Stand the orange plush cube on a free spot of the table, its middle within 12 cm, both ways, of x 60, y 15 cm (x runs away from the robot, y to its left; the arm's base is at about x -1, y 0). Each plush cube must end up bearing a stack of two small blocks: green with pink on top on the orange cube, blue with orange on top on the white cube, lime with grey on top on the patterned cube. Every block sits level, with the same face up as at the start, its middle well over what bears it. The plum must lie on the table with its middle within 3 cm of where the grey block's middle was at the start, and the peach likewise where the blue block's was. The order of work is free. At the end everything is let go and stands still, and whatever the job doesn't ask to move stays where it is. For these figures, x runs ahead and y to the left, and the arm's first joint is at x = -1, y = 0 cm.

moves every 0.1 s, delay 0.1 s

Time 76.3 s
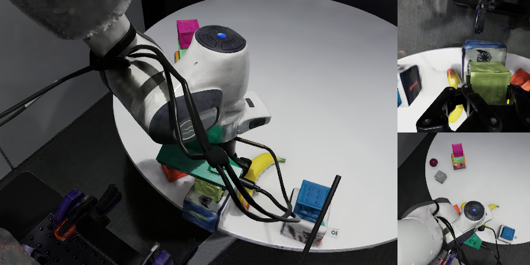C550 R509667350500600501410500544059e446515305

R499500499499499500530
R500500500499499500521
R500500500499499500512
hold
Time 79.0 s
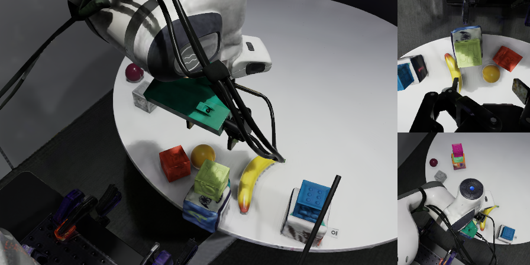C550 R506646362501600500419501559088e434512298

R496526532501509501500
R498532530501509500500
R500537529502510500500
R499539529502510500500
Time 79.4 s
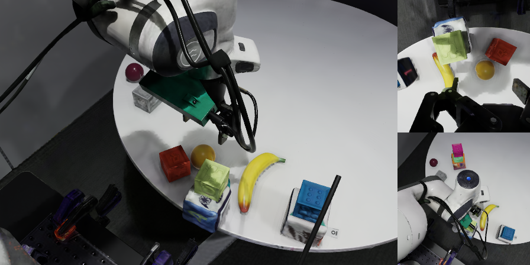C550 R505654370500600499426501567088e441514306

R499534525502508500500
R500532520501507499500
R501529515501506499500
R501526513502506499500
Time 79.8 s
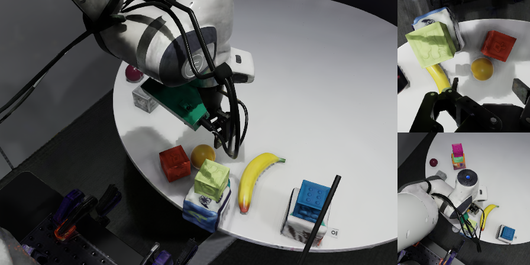C550 R504663375500600498431501573088e447517313

R501523511502505499500
R501519509502504499500
R501516508502503499500
R501514508502503499500
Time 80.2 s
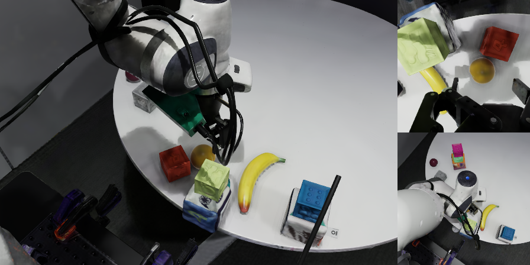C550 R504669376500600499435501576088e451519317

R501513508502503499500
R501512507502503499500
R501513507502502499500
R502510506
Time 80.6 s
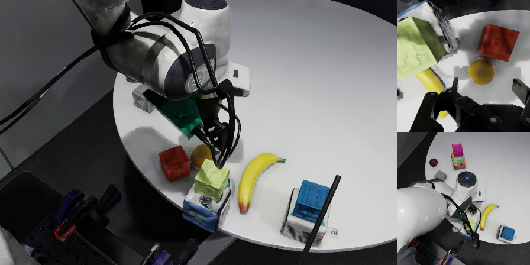C550 R504672377499600499437501578088e453520319

R502507505
R502504504
R502503504
R502502503
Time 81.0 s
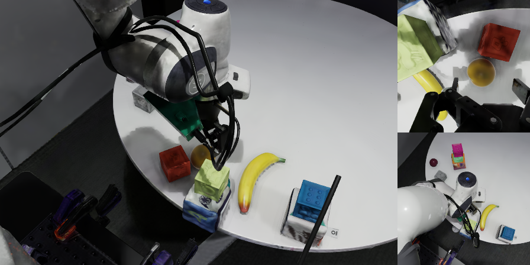C550 R504673378499600499438501578088e454521320

R502502503
R501502502
R500502501
hold
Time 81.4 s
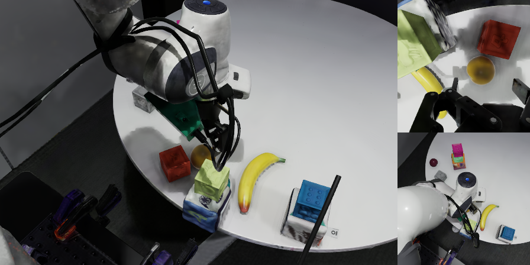C550 R505673379500600500438500578088e454521320

hold
hold
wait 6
R500513500
R502527501
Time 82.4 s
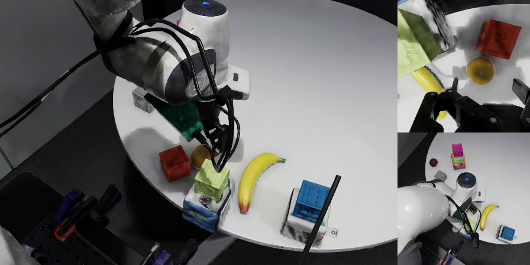C550 R504674379500600500438500578088e456522322

R501540500
R499550498
R499539499
R501526501
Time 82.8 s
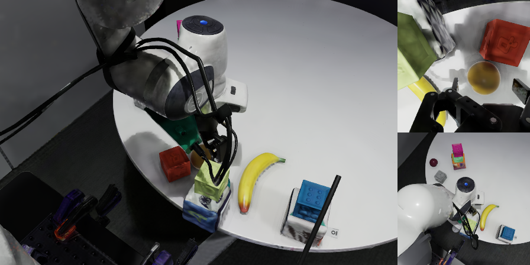C550 R503685377501600501438500578088e459526325

R503511504
R506502506
R506499507500501499493
R505500506500501500493
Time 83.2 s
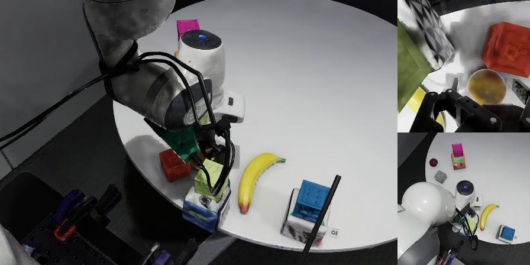C550 R503687377501600501438500578087e462528328

R503501504500500500495
R501502502
R500502500
R499502499
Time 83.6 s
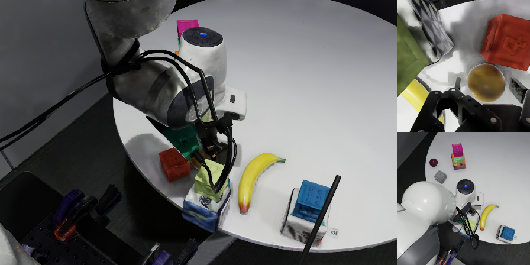C550 R504687378501600501438500579082e462529328

hold
hold
hold
hold
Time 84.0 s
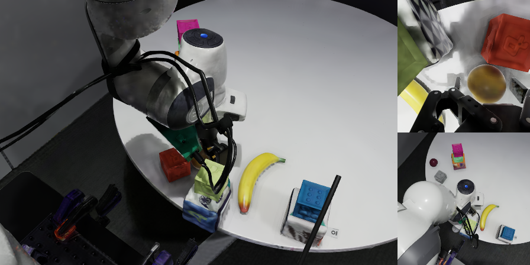C550 R504688378501600501438500578082e462529329

R500499499499500500460
R500499499499500500460
R500499500500500500460
R500499500500500500460
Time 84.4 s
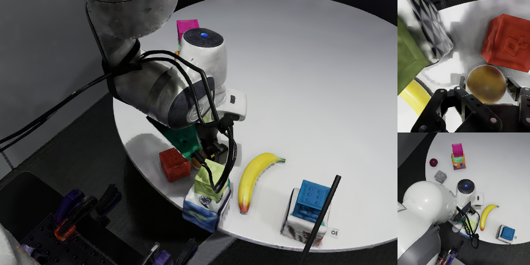C550 R504688378501600500438500578061e462529329

R499487499500500500460
R498475498500500500460
R499458499500500500460
R499443500
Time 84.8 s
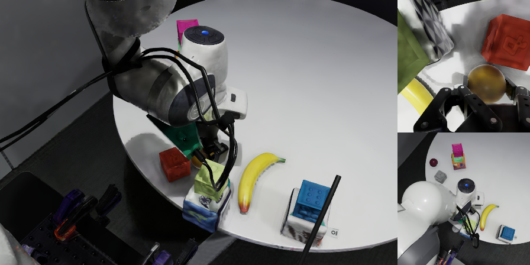C550 R505685378500600499438501578060e460527327

R498451500
R496465498
R493482496
R492494494
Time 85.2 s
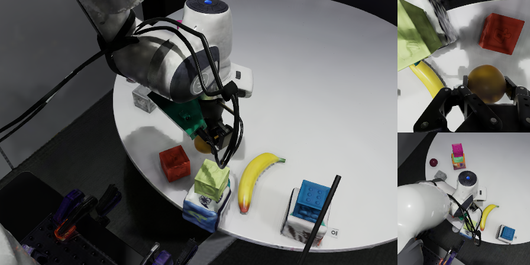C550 R506673379502600499438502578060e455522321

R491499495
R492499496
R494498498
R497497499
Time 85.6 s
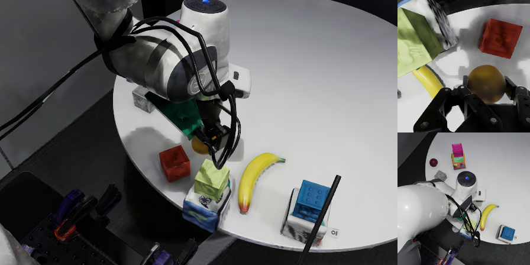C550 R504673378501600499438501578060e454521321

R500496500
R502497500
R502499500
hold
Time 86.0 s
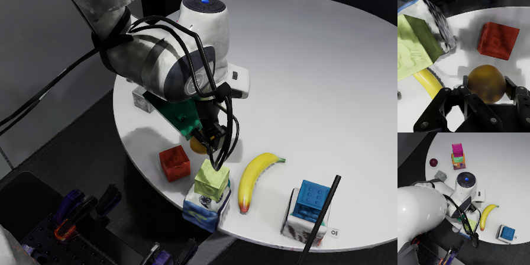C550 R504672378500600500438500578060e453521320

R500502501
R500502502
R500501502
R501501501
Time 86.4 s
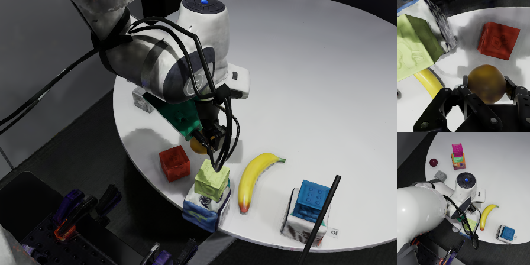C550 R504672378501600500438500578060e453521320

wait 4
R506506514500497500490
R512511526500494500490
R517515539500490500490
R521518547499489500490
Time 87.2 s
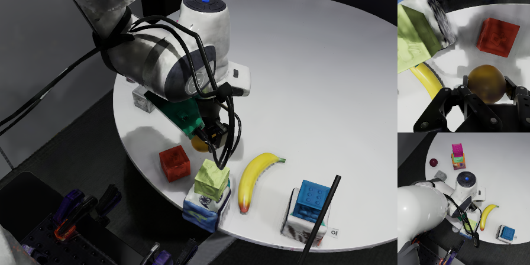C550 R506673382501600502434500575060e455522322

R521520547499488501490
R520522544498488501490
R518522539497489501490
R517521534496490500490
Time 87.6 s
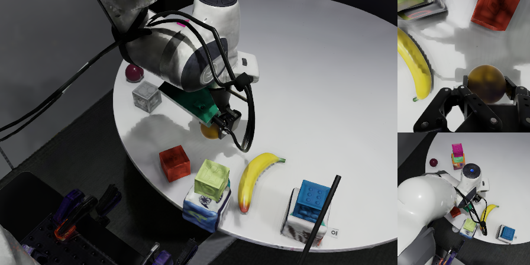C550 R511677394501600504427498568060e461528328

R515518528496491500490
R512515522496493500490
R509515515496494500490
R506515510496495500490
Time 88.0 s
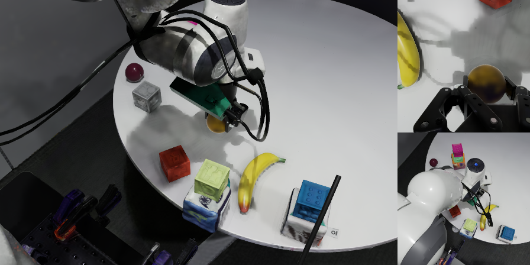C550 R515681401500600504423498564060e465533333

R505515507496496500490
R504514505496496499490
R504514505496496499490
R504513505496497499490
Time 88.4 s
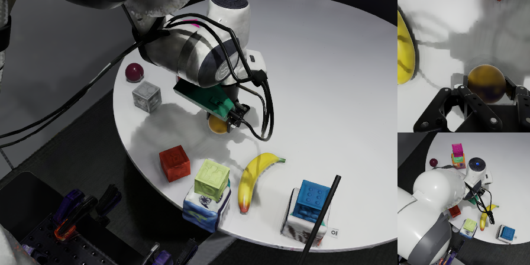C550 R516684402500600503422498562060e467536335

R504513505497497499490
R504511504497497499490
R504508503497497499490
R504506503497498499490
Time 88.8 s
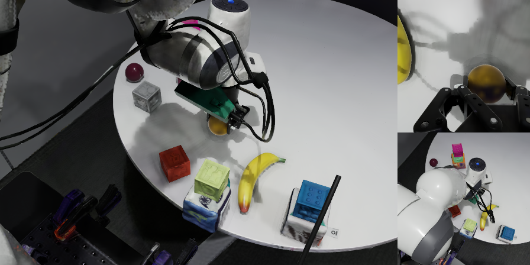C550 R516686403499600503421498561060e468537336

R504504502497498498490
R503504502497498498490
R503504501497498499490
R502504501497499499529
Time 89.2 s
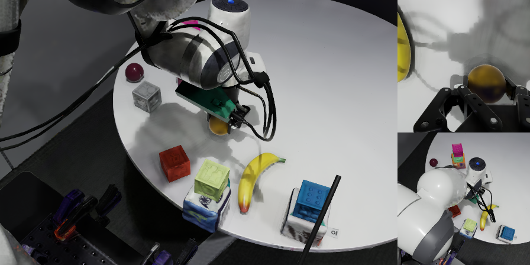C550 R516686404500600503420498560060e468538337

R502503499498500499529
R502502499498501499529
R501500499499501500521
R500499499499501500513
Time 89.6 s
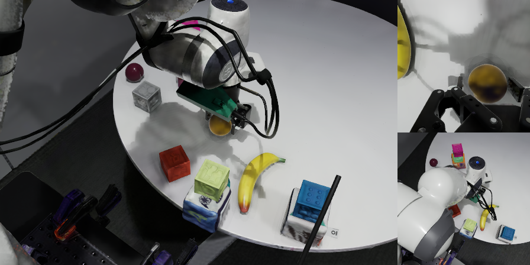C550 R517687404500600501419500559084e469539338

R500499499500501500505
hold
hold
hold
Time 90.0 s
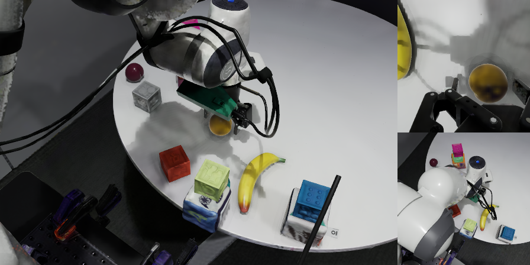C550 R517687404500600500420500560089e468539337

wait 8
R499484499
R499469500
R493450502
R486435503
R472442507
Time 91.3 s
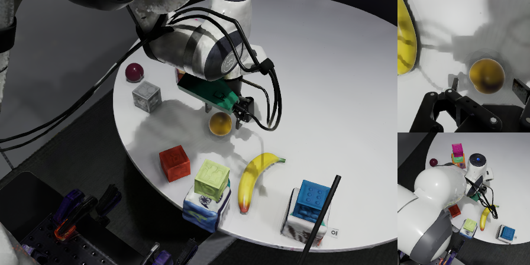C550 R518679405502600501420501559089e465535335

R459454511
R452469512
R448483514
R449490515
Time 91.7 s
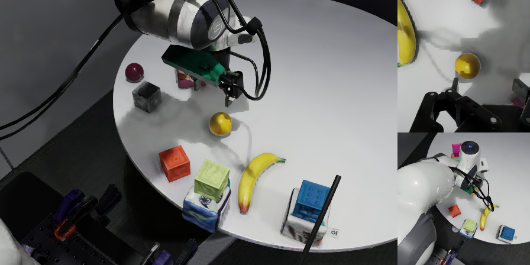C550 R507667410502600501419501559089e458529332

R452493515500500502500
R453496516
R453497517
R454498517
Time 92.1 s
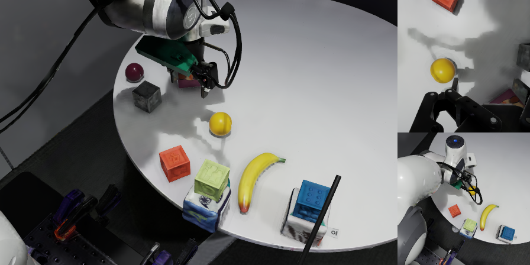C550 R493667417501600501419501559089e453528333

R454500517
R456503517
R460505516
R471505513
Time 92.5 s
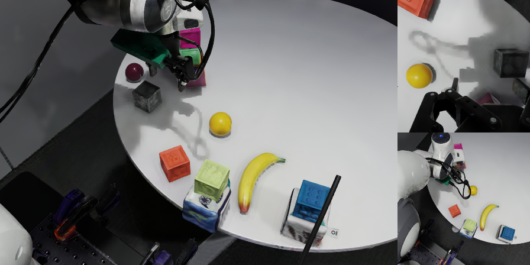C550 R480667422501600501419500559089e450528335

R477509512
R483512511
R485513512500499500500
R486513513
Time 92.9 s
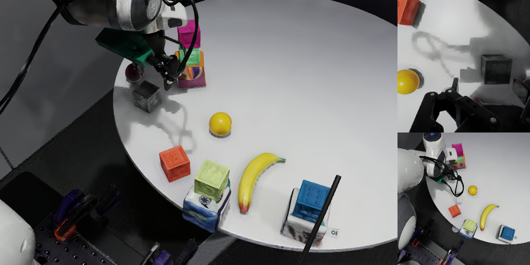C550 R473669424501600499419501559089e448528337

R488511514
R490509515
R492508515
R493507515
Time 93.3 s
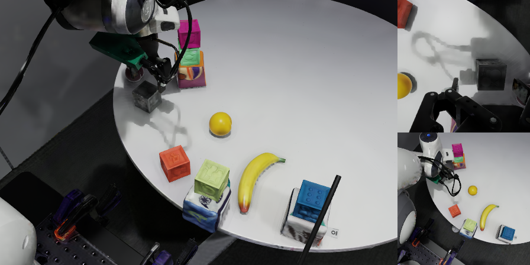C550 R470672425501600499419501558089e447530339

R493507515
R494507515
R496506514
R498504512
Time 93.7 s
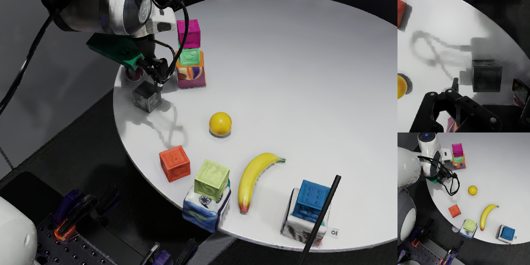C550 R468673426501600499419501558089e447530340

R499503511
R500502511
R499502509
R499502507
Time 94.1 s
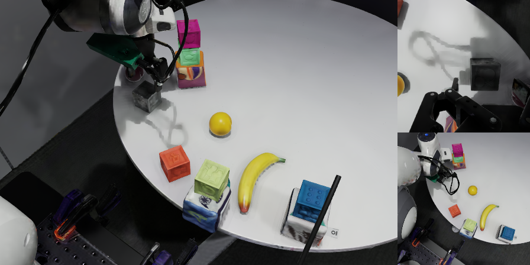C550 R468673428501600500419501558089e447531341

R499502504
hold
hold
hold
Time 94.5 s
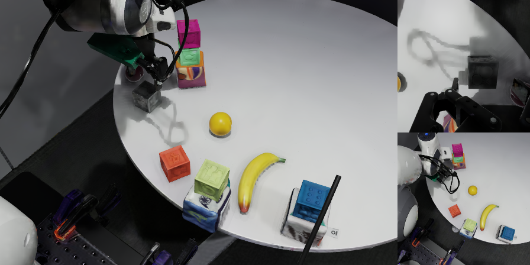C550 R468674429501600500419500558089e448532343

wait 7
R500512500500499500500
R501526502500497501500
R500539500
R500548498
R502538499
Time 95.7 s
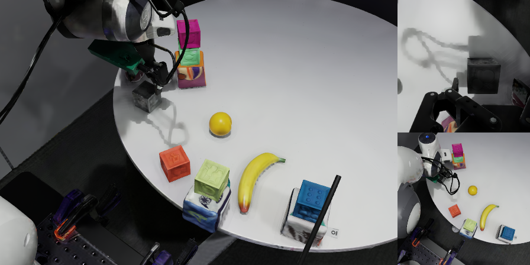C550 R467681428500600501418500557089e449535345

R504524501
R505511503
R506503504
R505500503500499499488
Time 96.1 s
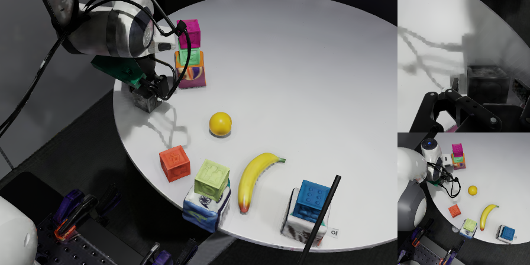C550 R467687429500600501418499557089e451539348

R502501500500499499488
R500502498499499499490
R498503498
R498502498
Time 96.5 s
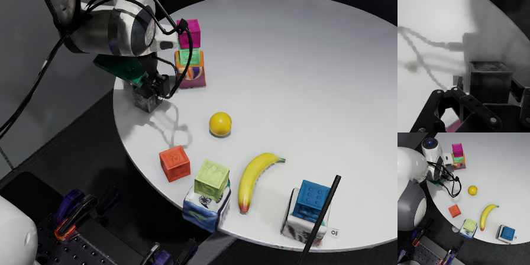C550 R468687429501600501418500557076e450539349

hold
hold
hold
hold
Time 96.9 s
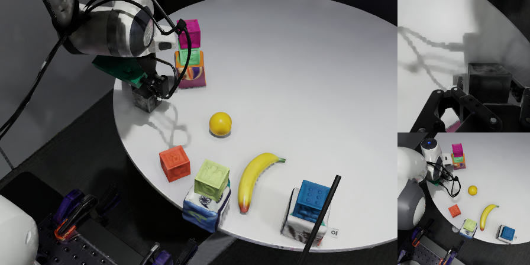C550 R468688429501600500417500556076e450539349

hold
R500499500500500501460
R500499500500500501460
R500499500500500501460
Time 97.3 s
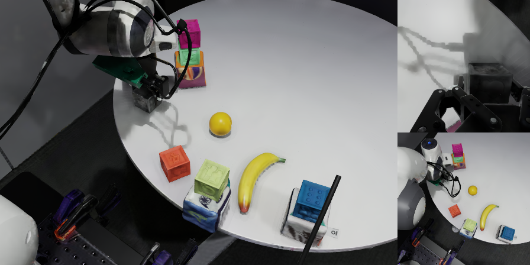C550 R468687429501600500417501556064e450539349

R500499500500500501460
R500487499500500501460
R499476497500500501460
R499459497500500501460
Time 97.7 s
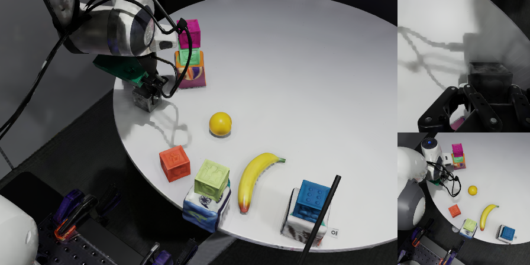C550 R468686429501600501417501556046e450538348

R498444498500501501460
R496452496500501501460
R494466494
R493483491
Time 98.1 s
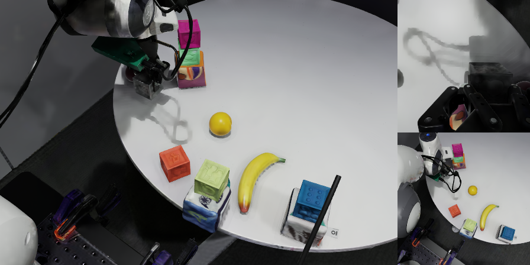C550 R470674431503600501417501556046e448534344

R492495490
R493499490499501503490
R495498492
R497495495
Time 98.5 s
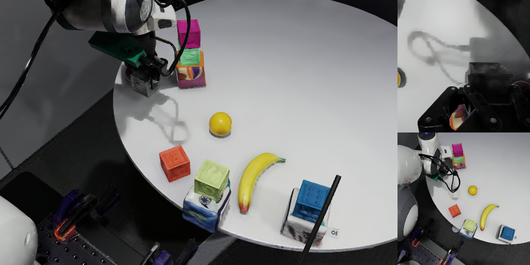C550 R468674429500600500417500556046e448532342

R499494498
R499495500
R500498500
R500500501
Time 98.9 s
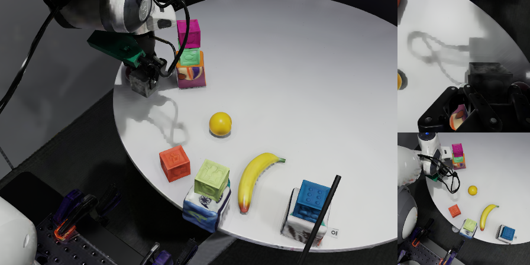C550 R468672429500600501417500556046e448531341

hold
R500502501
R500502501
R500502501
R500502501
R500502501
R500502501
R500502501
R508498489
R515493476500498500490
R516492474
R519485468
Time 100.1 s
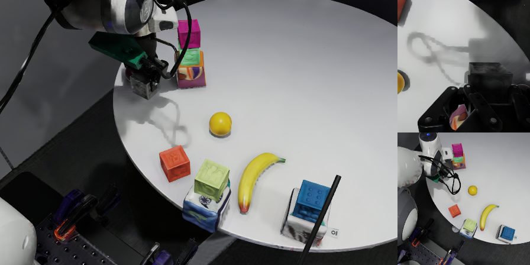C550 R470672424499600499417500555046e448530339

R520480464502498499490
R520477460502498499490
R516479467502498499490
R516479467503498499490
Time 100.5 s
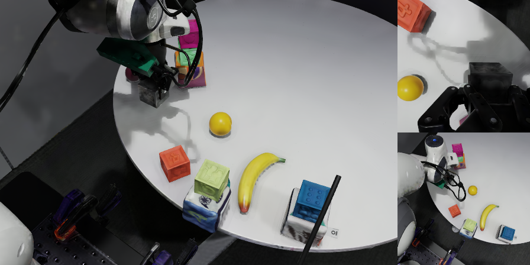C550 R476669414499600498416500554046e448525333

R517478466503498499490
R519477462503497498490
R516480469503498498490
R517479467503498498490
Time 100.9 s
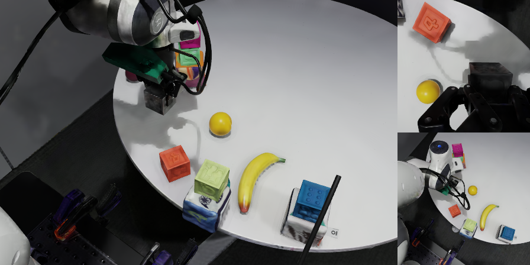C550 R481664404499600498414500552046e446521325

R518479466503498498490
R522477462503498498490
R519480469502498498490
R519479467502498498490
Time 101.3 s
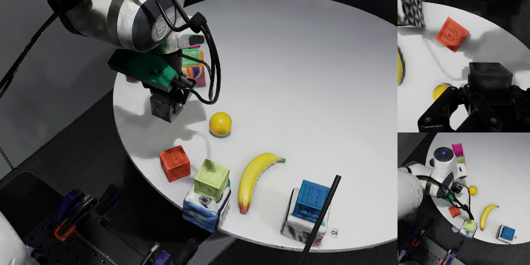C550 R486660394499600499413500550046e444518318

R519478466
R520476461502498499490
R517479467
R517478466501498499490
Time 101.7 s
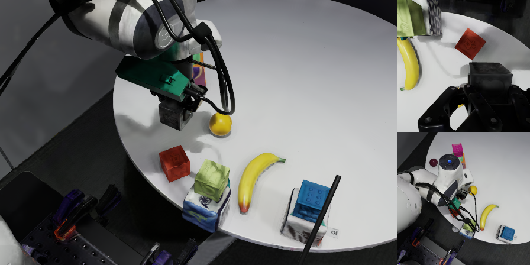C550 R491656385499600500413500548046e441515311

R518478464
R520477461501498499490
R517480468
R518481467502498499490
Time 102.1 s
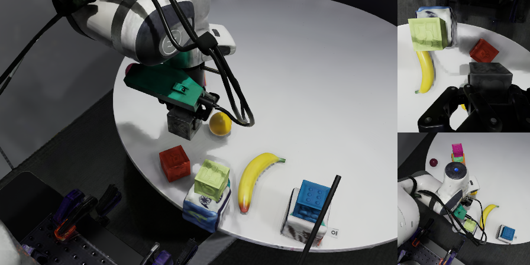C550 R497652374499600499412500547046e437513304

R518481465
R521481460501498499490
R517483467
R518487466501498499490
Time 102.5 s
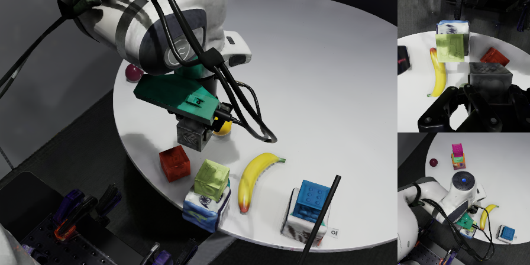C550 R502648364499600499411499545046e434512299

R518492467501497498490
R519495467501497498490
R519496469501498498490
R516496476501498497490
